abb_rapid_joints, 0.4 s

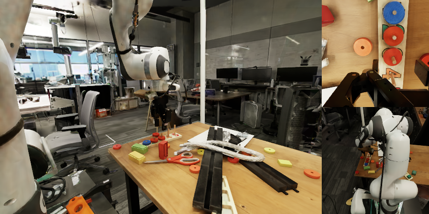R joints 4 22 22 -124 -13 143 40, 506 252 75, -2 1 -100, 9 100 1, 55. Camera 76 -304 319, 60 77 -21, 78 -62 -3
MoveAbsJ [4.3,21.8,21.8,-123.6,-12.5,143.2,39.7], vmax, fine, tool0;
g_MoveTo 55.2;

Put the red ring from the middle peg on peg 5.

MoveAbsJ [5.6,21.9,20.6,-123.3,-14.3,143.6,41.7], vmax, fine, tool0;
g_MoveTo 55.7;
